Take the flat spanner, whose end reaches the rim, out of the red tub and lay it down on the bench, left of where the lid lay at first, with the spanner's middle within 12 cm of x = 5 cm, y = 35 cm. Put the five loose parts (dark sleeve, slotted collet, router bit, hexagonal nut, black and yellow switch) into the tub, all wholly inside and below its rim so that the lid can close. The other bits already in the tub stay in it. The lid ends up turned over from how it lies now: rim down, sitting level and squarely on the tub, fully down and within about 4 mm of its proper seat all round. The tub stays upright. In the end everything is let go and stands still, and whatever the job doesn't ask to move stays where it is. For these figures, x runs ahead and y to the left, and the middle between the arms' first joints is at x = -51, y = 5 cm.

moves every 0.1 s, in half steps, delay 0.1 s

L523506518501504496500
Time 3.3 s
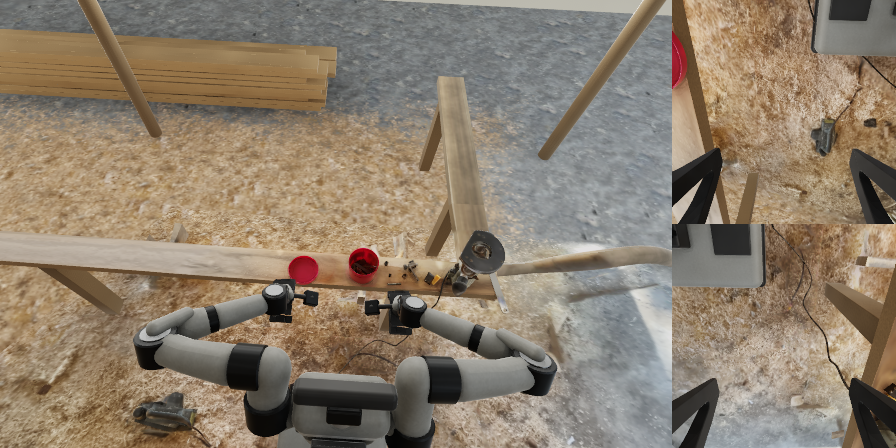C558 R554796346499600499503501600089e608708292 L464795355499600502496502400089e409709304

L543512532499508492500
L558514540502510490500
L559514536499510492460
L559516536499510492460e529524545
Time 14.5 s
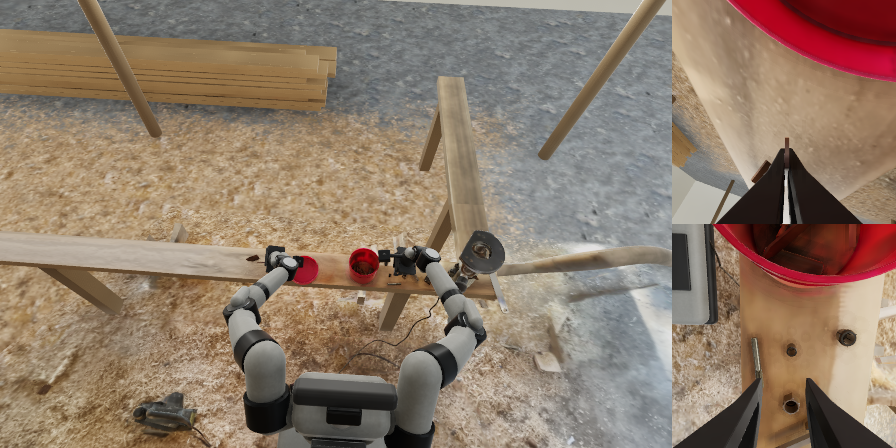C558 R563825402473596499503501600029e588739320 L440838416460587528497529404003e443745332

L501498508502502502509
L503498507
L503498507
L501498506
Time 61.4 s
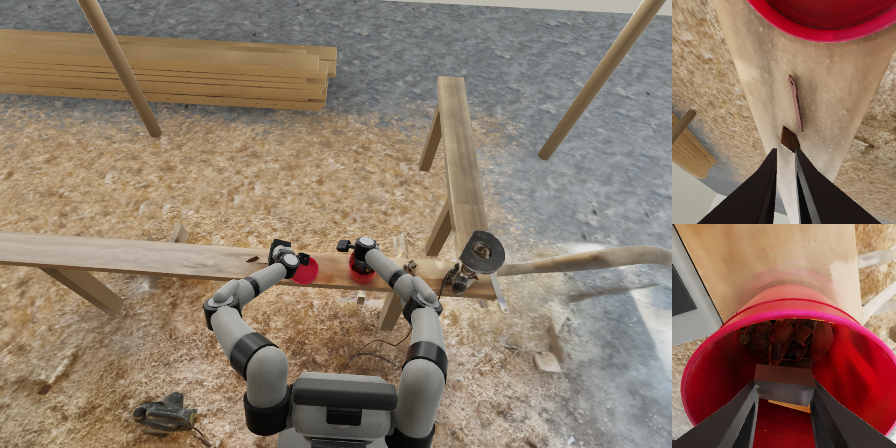C558 R534825406500600498534502594034e561736334 L448821413468590530480524405019e432731329

R495512505502500500514 L517506481481534493509
R499502508502500498511 L520506479481534493500
R501468506502498498510 L521506481483532493500
R501438506 L517504485485528493500
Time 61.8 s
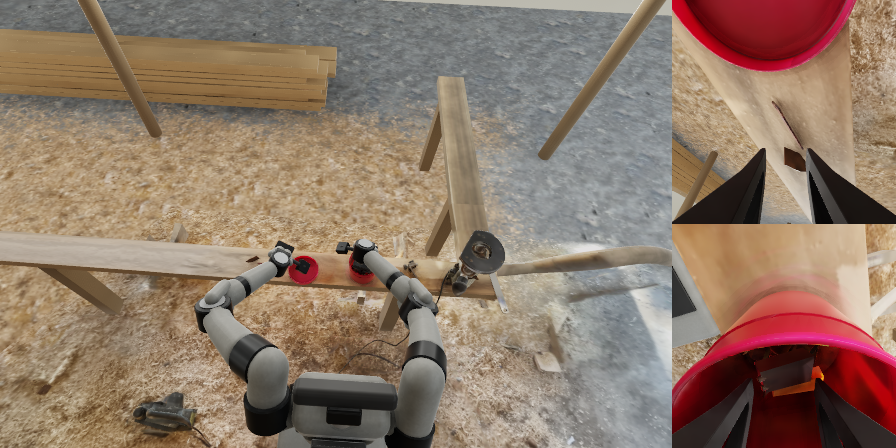C558 R533826406500600499533501594043e560736334 L452823409480595524458514410027e429728328

R503430507 L510502489488522496500
R507428507 L504504490488520496500
R507430497 L506502491487522496500
R504436499 L506502491488520496500
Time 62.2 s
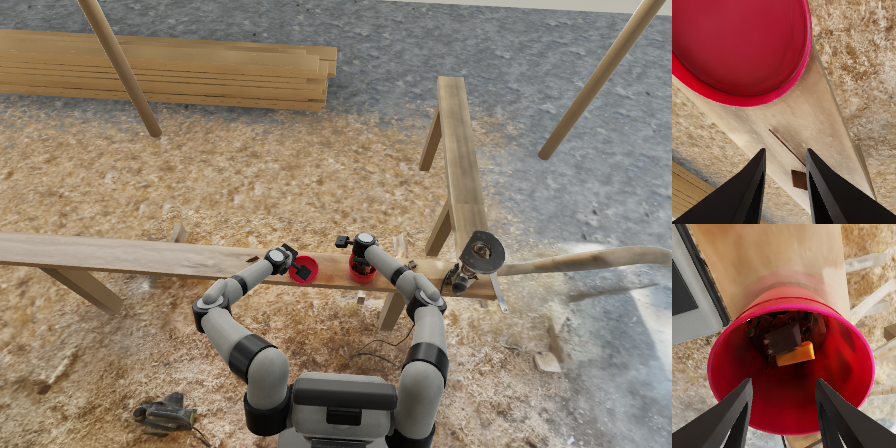C558 R532812406500600499533501595043e565730334 L456824406488598518444509418027e428727327

R501432494506498503500 L507502493490520496500
R495432481507494505500 L512502492488524496500
R498434477507492505500 L509502493488524498500
R500434478509492508500 L513504492490522498500
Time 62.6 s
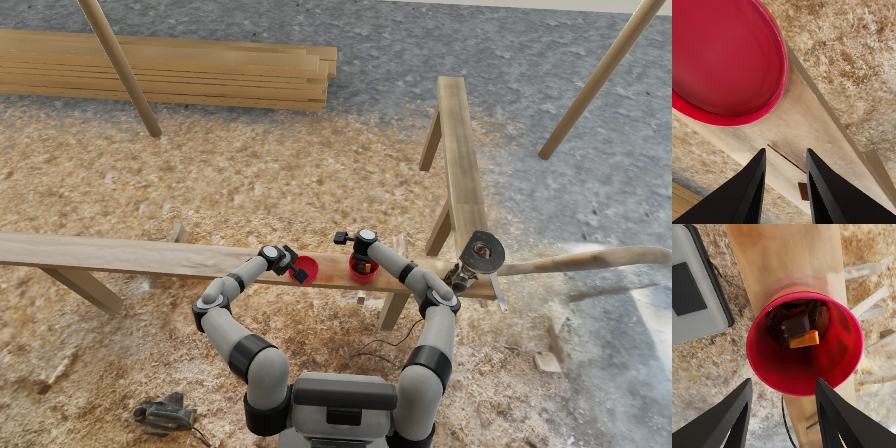C558 R529799403496600501528500596043e572724331 L456825404493599512432504427027e429727328

R496436473513492508500 L520504491489524494500
R493436468513490508500 L520504491489524494500
R493436468511490510500 L513504492488524496500
R492432472513490510500 L516508488488524496500
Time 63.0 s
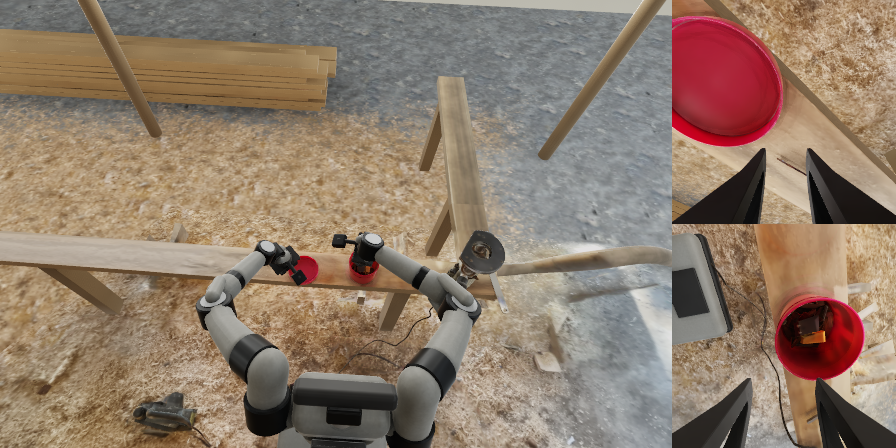C558 R526787395488599507520496598043e582719327 L459825402498600505421502439027e431728330

R494438477513492508500 L518508489488522496500
R499460484507496505500 L513506492492514499500
R500466488506498503500 L507504495496506499500
R498466488506496503500 L502504498
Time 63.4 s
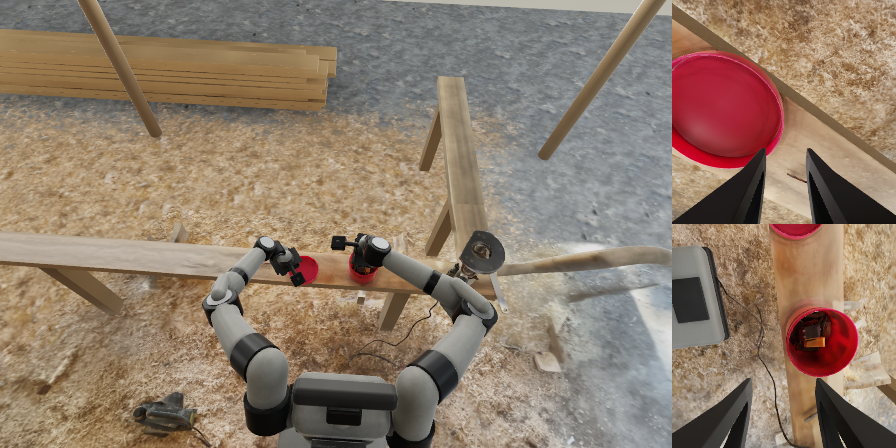C558 R525779390484598511516492598043e588716322 L462826401501600500415501447027e434729331

R494464489507494505500
R497470495507496505500
R499478496506498503500 L504502499
R497482495
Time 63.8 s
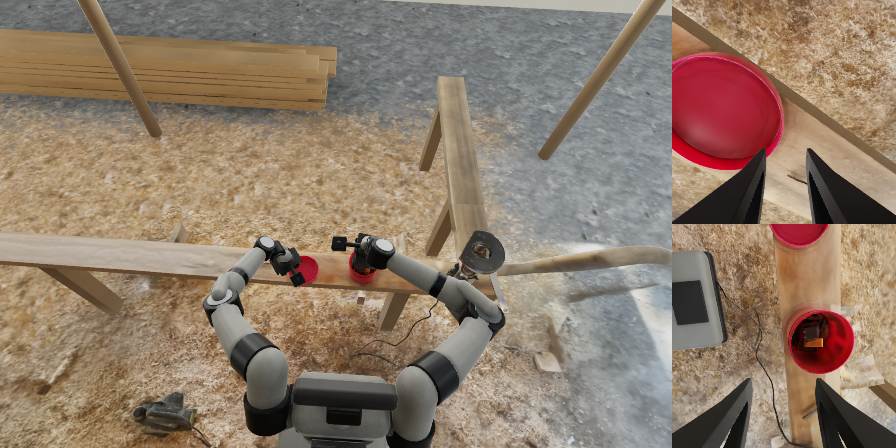C558 R524774388481597513513489598043e590714320 L462826401501600500415501447027e434729331

R496482497504498503500
R498482500
R500484500
R498486498504498503500
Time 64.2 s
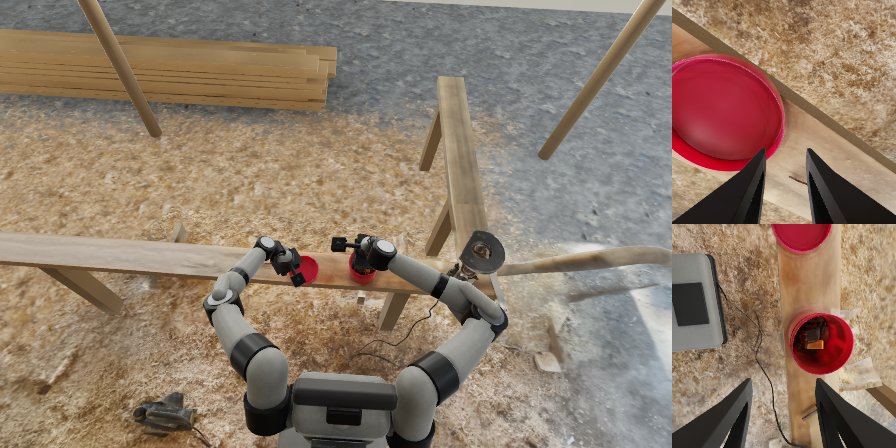C558 R523772386479597514512489599043e591713319 L462826401501600500415501447027e434730332

R498484498
R502488502
R500494502
R500494502
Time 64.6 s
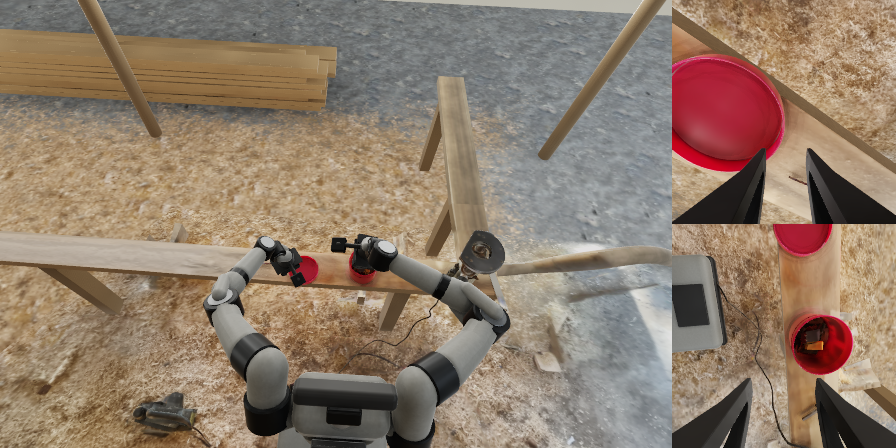C558 R522770386478597514512488599043e592713319 L462826401501600500415501447027e434730332

R499494504
R499494504
R501494504
R501494504
R502496502
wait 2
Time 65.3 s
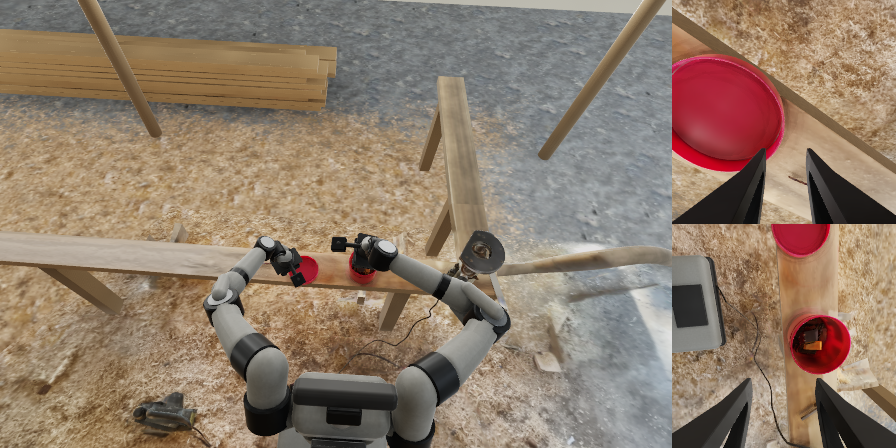C558 R523770386478596515512487598043e592712319 L462826401501600500415501447027e435731332

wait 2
L502520502
L502538502
L506552499
L512554498
L514540500
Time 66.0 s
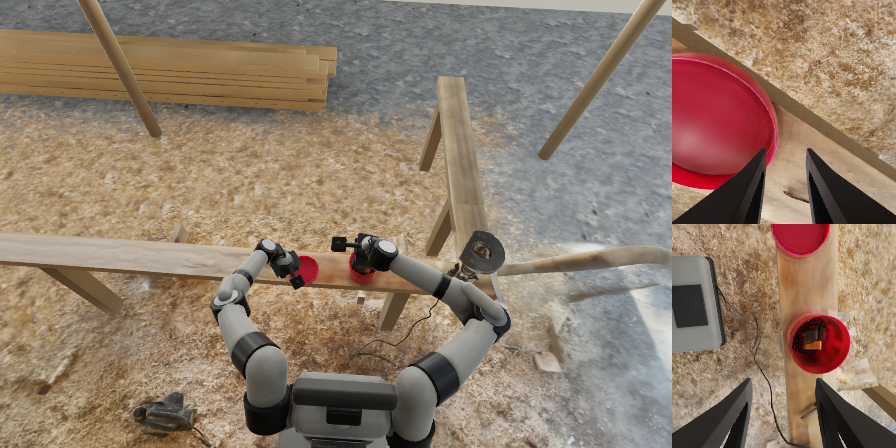C558 R523770386478596515512487598043e592712319 L460835401499600499415498447027e438735333

L514528500
L510516502
L508510503
L506504503502500498473
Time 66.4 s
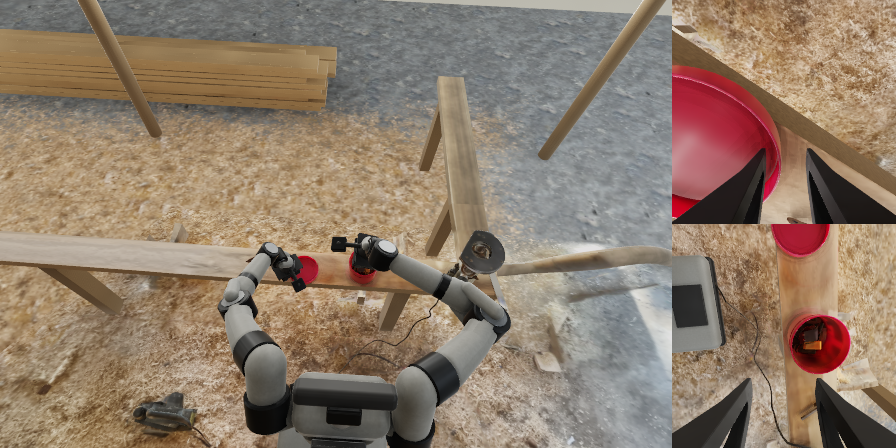C558 R523770386478596515512487598043e592712319 L461839401499600499415499447027e441738334

L506500503502500498473
L505498505502500498486
L505498505
L505498505
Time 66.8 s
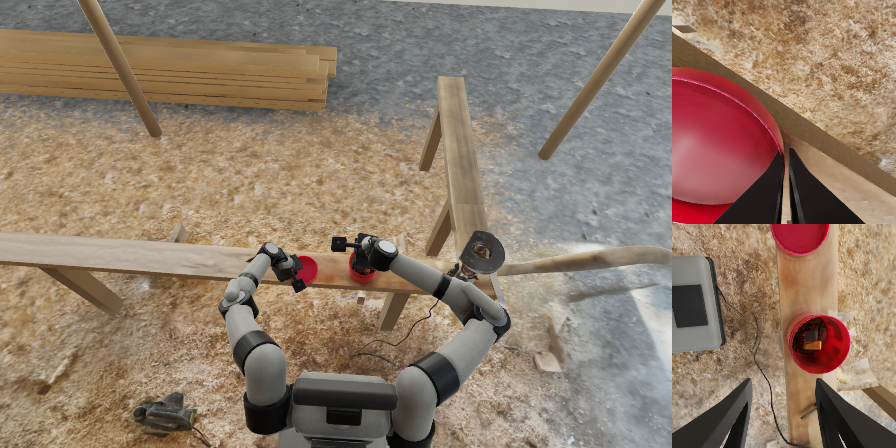C558 R523770386478596515512487598043e592712319 L461839401499600499415499447003e441738333

L506498503
L510470500515498494498
L517442497530496489498
L513432494536494488498
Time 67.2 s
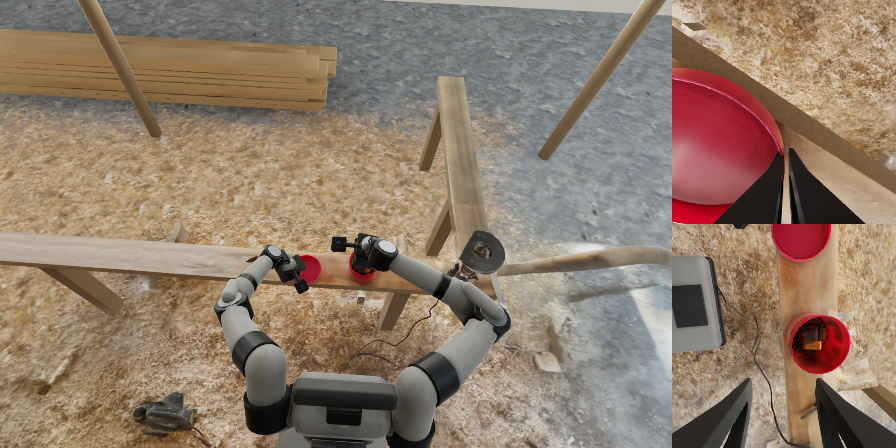C558 R523770386478596515512487598043e592712319 L469835399505599509414509450003e435735330

L493440503540488492498
L509458497538490490498
L526472488536494490498
L535478487536496490498
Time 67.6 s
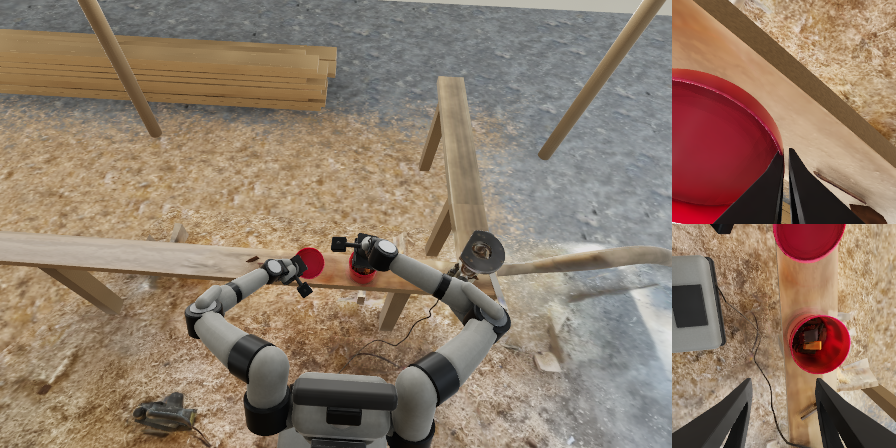C558 R523770386478596515512487598043e592712319 L471825400510592537419529448003e423728323

L538480488538494488498
L532482489538492490498
L535484487536494490498
L538482488536496488498
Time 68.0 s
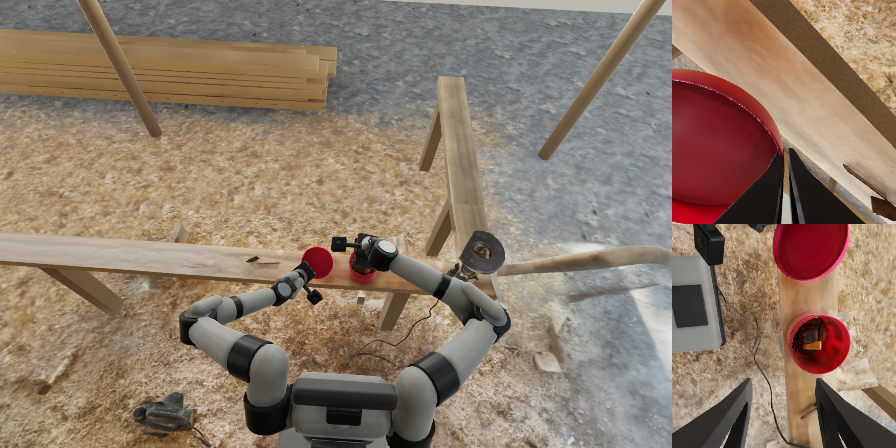C558 R523770386478596515512487598043e592712319 L480820398515578561424549456003e421730319

L540482488536494488498
L543484485536494490498
L549484484536496488498
L557482485537498486498
